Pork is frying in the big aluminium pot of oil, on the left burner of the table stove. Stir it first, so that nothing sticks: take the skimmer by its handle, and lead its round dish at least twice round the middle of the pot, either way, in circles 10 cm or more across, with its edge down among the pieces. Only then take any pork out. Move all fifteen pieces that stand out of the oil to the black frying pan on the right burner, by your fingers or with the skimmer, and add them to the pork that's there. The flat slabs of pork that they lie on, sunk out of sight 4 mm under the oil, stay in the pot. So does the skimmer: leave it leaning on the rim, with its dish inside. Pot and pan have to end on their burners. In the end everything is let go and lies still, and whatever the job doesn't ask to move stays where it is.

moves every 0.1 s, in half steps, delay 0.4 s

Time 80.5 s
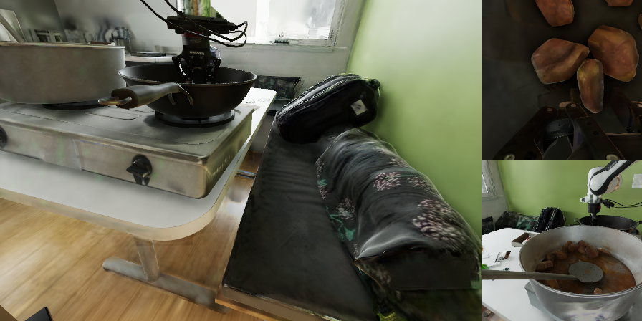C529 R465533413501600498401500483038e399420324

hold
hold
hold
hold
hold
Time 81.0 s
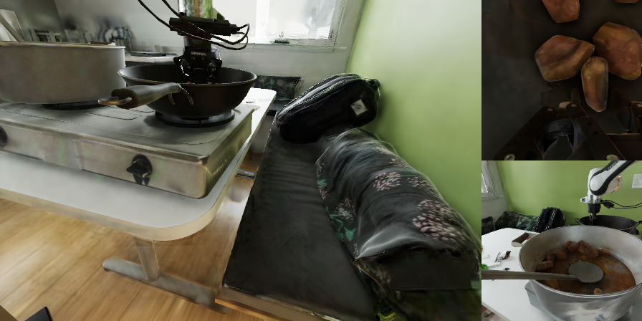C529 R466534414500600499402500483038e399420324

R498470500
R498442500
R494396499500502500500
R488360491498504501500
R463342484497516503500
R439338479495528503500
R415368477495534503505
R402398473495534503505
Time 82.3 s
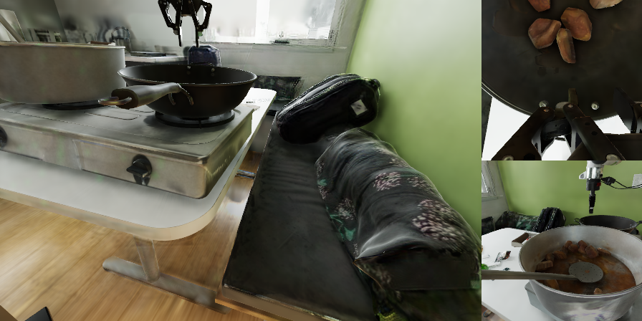C529 R456499418501600502400501498044e390410316

R396466455494530500500
R396464455494528499505
R396466455494528499505
R396468455494528499505
R398470454494528499500
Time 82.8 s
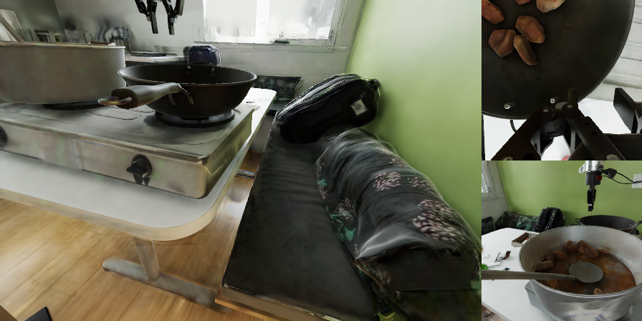C529 R438494417500600501401500514045e382404311

R400476454494528499500
R402480455495528497500
R402488455493528496500
R404494457493526496500
R405500458493526496505
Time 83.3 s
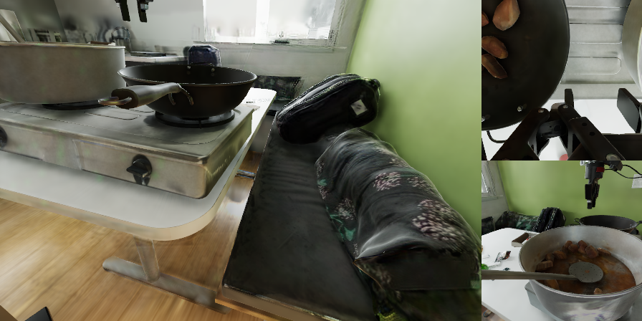C529 R420488416499600502404498529051e375399305

R407506458493526494505
R411512459495528495505
R413516460495528495500
R417522462498528493500
R418528467498526493500
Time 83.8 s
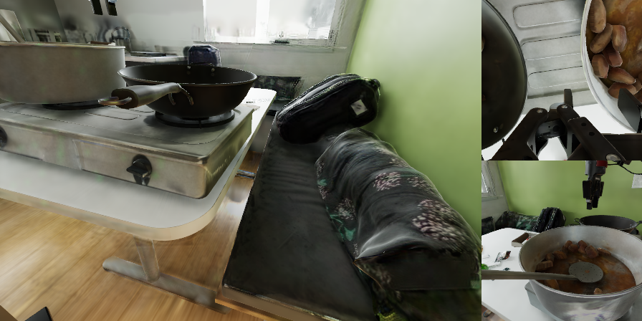C529 R402487415497600501410497543057e370397300

R420532467500526492500
R421536470500526492500
R423536470500526492505
R425536469500526492505
R427536469500526492505
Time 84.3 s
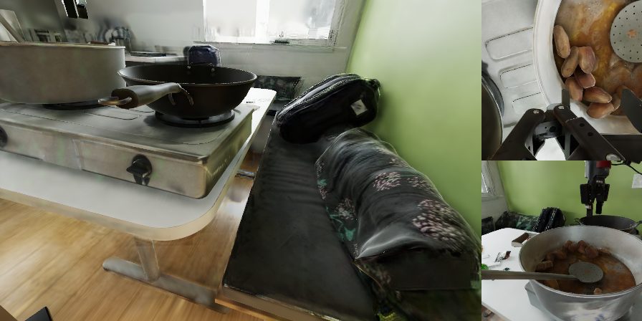C529 R384491412497600499417498556058e367396297

R427536471500526492500
R427536471500526492500
R426536473500526492500
R428538474500526492500
R430540476500526492500
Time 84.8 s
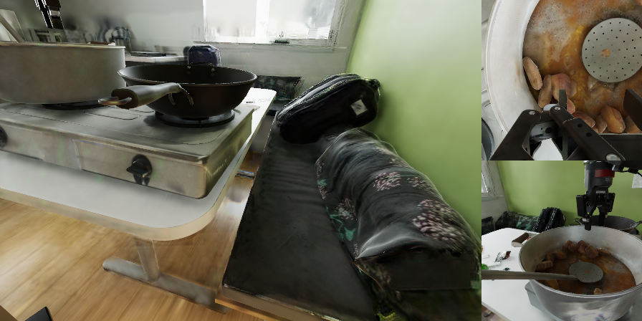C529 R368498411496600499427498568065e364395296

R429542478500526492505
R431544480500526492505
R430544482501526490505
R430544482501524490500
R454534484500518492500
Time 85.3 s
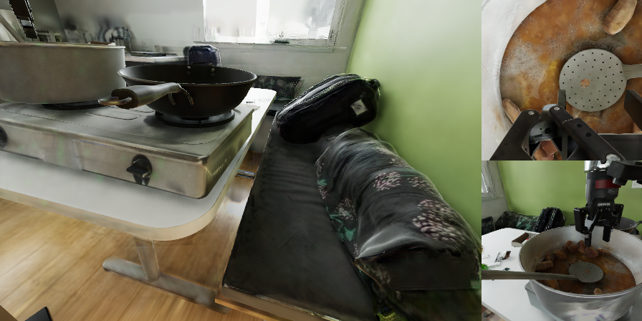C529 R352504409496600499438498578066e362395297

R460530486500516492500
R468528488500514492500
R468528490500512492500
R474522489500508492500
R482526489500506492500
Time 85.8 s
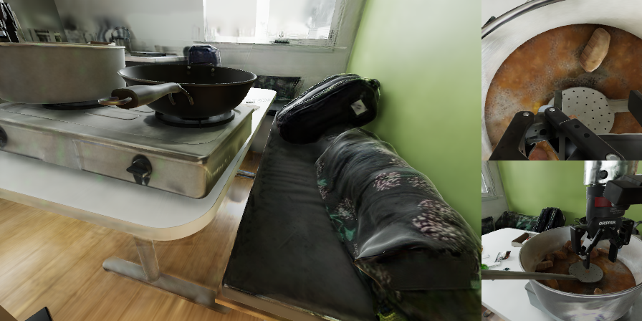C529 R337511408496600499449499586071e360396300

R492526492502504492500
R496528493502502492500
R498528491502502492500
R499526489502502492500
R497526487502502492500
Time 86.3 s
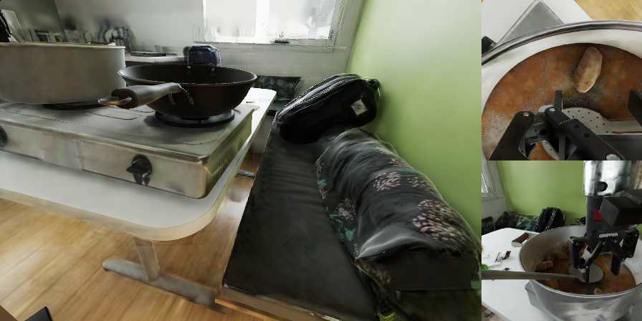C529 R332514407496600498452500588071e360397302

R497524487502502492500
R497520487500502492500
R501516488500500492500
R503510488502500492500
R504506491502500492500
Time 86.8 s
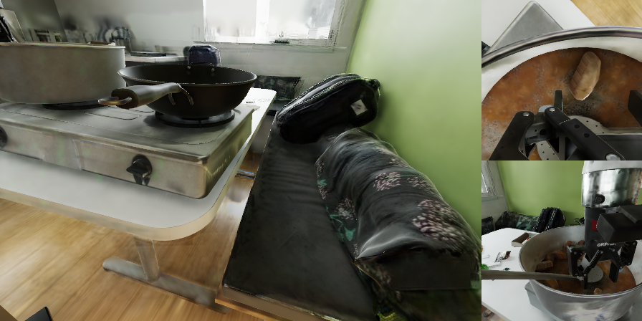C529 R331518408496600499453499588071e360398305

R504504491502502492500
R505504489502502492500
R503504488501502494500
R502502490
R506500493
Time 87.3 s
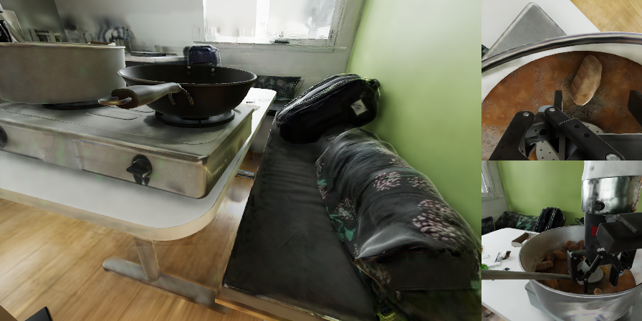C529 R330520407497600498453500588071e360398305

R507496496
R507494498
R504494499
R502494499
hold
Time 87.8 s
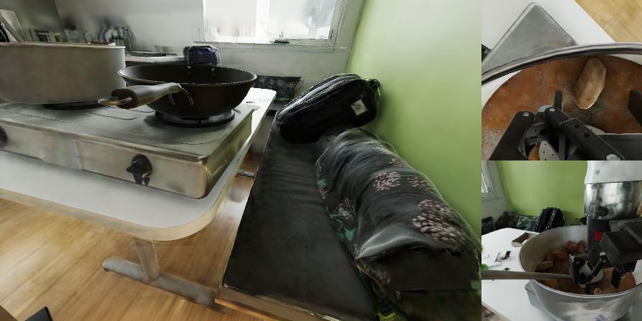C529 R330521406499600499453501589071e359398305

hold
hold
hold
hold
R498512501
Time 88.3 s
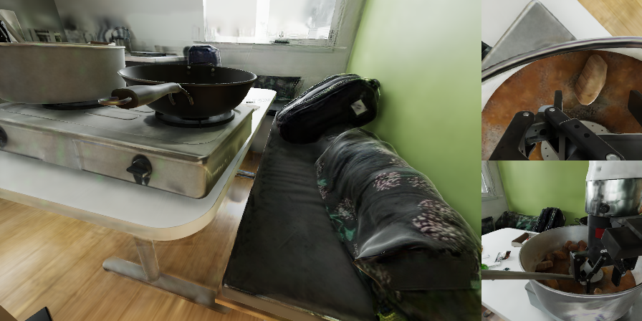C529 R331520406500600499454500589071e359398305

R498522501
R497538503
R497550505
R496546507
R496546509
R497542512
R497538512
R499534510
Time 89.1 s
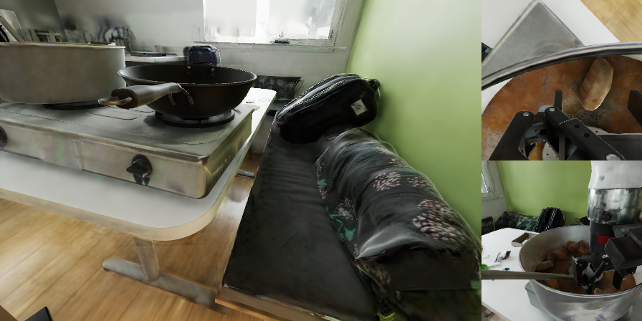C529 R331525405500600499453501588071e360399306

R499530510
R499530510
R500516508500500500460
R500504508500500500460
R502500509500500500460
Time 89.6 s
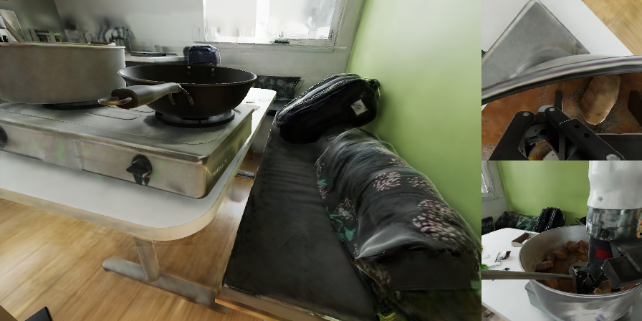C529 R331530405500600499453501588071e360400309

R502500509500500500460
R502500509500500500460
R502500509500500500462
R502500509500500500471
R502500509500500500476
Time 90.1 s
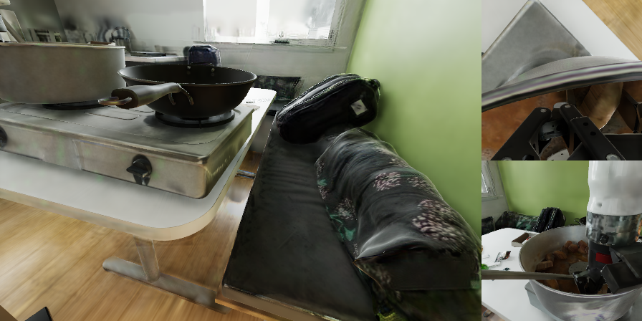C529 R330531405500600499453501588038e360400310

R502500509500500500476
R500502506500500500476
R499502506
R497504503
R496504501
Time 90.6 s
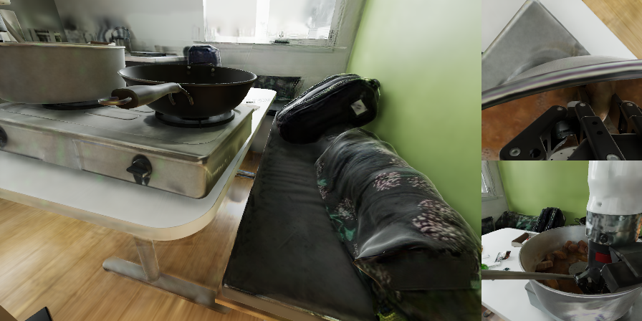C529 R331531406500600499453500588024e360400310

R496504501
R496504499
R496502499
hold
hold
